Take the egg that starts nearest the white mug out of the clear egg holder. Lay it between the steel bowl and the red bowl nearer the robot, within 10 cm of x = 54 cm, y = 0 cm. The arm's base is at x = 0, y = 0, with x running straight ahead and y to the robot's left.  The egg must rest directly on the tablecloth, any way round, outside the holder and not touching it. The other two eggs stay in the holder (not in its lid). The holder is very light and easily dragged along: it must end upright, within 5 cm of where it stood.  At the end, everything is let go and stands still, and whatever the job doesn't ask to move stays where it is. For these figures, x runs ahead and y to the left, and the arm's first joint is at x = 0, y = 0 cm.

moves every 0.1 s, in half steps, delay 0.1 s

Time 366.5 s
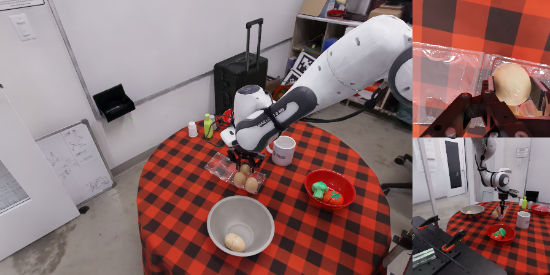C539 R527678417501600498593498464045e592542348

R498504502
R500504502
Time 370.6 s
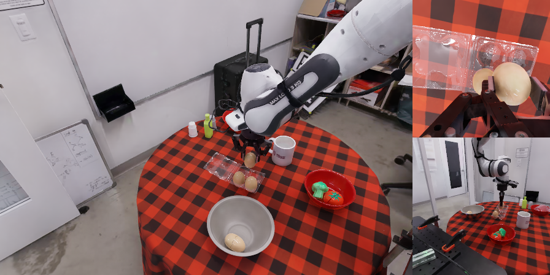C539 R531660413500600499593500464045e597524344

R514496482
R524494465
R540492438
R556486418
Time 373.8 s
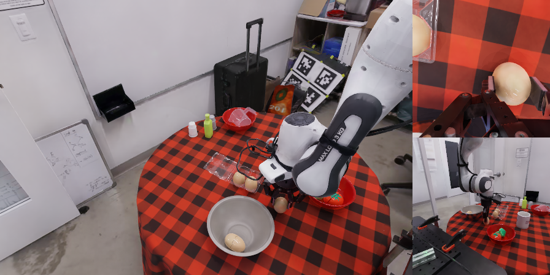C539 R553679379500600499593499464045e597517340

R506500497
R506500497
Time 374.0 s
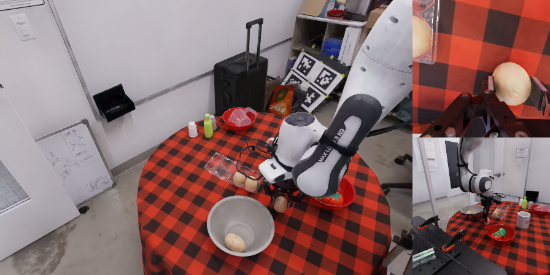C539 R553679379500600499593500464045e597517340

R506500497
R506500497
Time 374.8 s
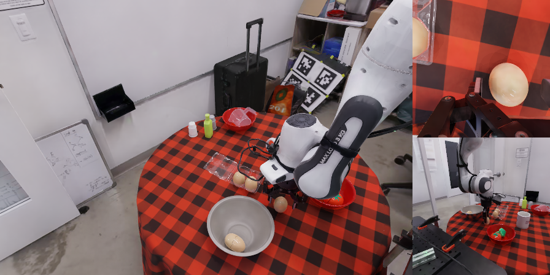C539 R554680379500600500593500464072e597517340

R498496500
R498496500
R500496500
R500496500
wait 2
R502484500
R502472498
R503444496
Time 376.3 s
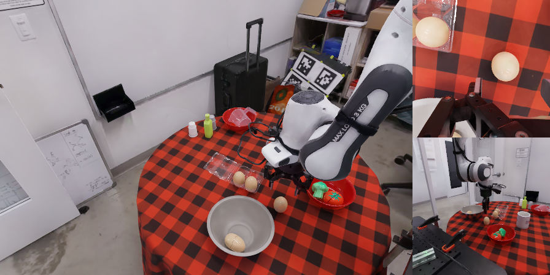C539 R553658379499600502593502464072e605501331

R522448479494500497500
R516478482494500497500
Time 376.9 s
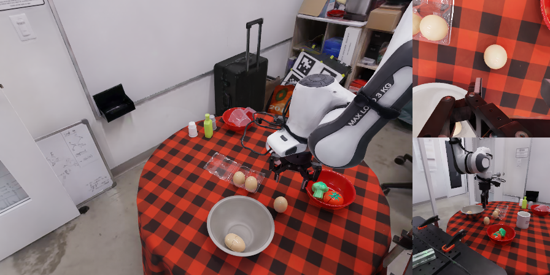C539 R556652377500600501593500464072e609496328

hold
hold
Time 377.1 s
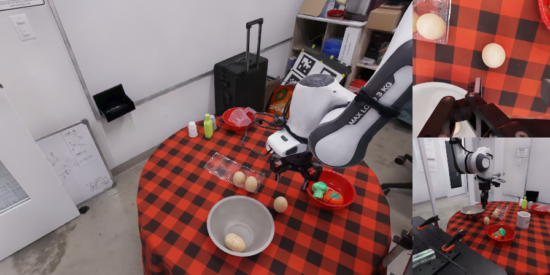C539 R556652376500600500593500464072e609496328

R498496500
R498496502
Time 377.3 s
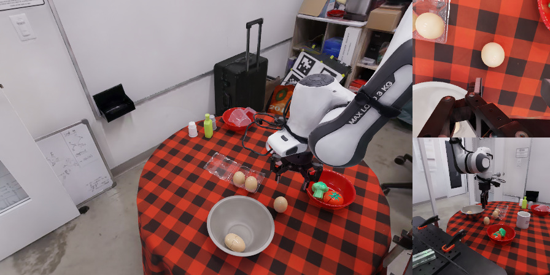C539 R556651376500600499593499464072e609495328

hold
hold
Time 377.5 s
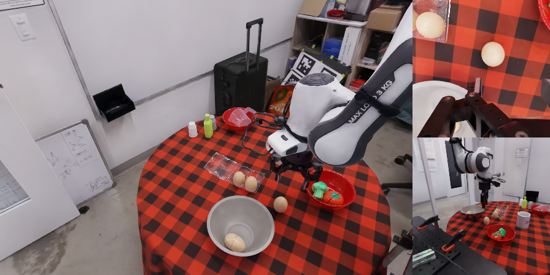C539 R556651376500600499593500464072e609495328

hold
hold
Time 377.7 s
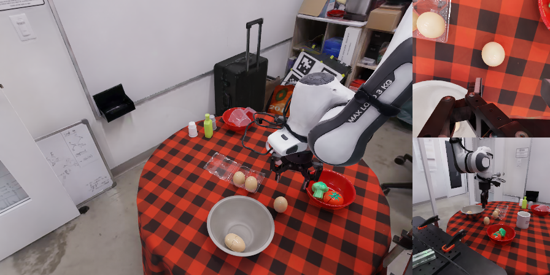C539 R556651376500600499593500464072e610495328

hold
hold
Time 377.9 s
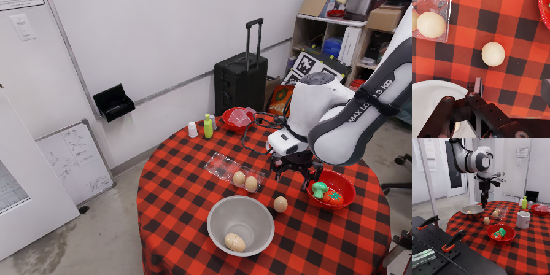C539 R556651376500600499593500464072e610495328

hold
hold
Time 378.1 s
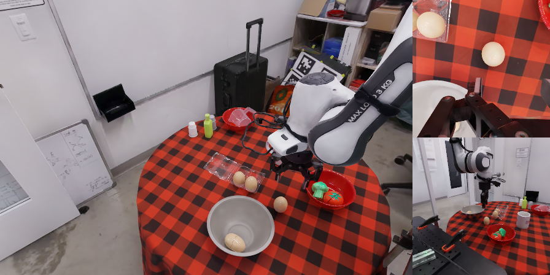C539 R556651376500600499593500464072e610495328

hold
hold
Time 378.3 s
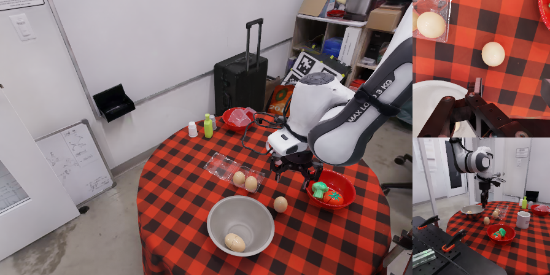C539 R556651376500600499593500464072e610495328

hold
hold
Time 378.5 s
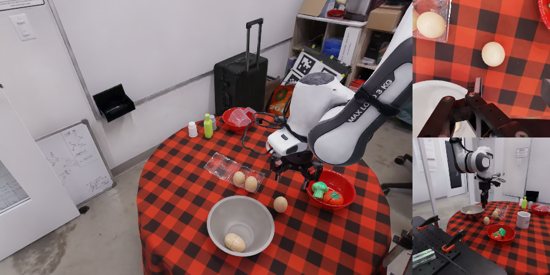C539 R556651376500600499593500464072e610495328

hold
hold
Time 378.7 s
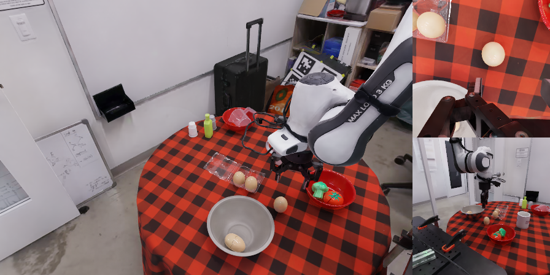C539 R556651376500600499593500464072e610495328

hold
hold
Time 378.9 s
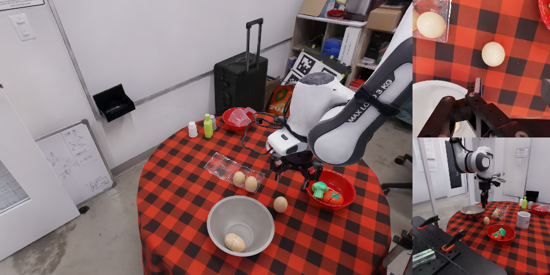C539 R556651376500600499593500464072e610495328

done
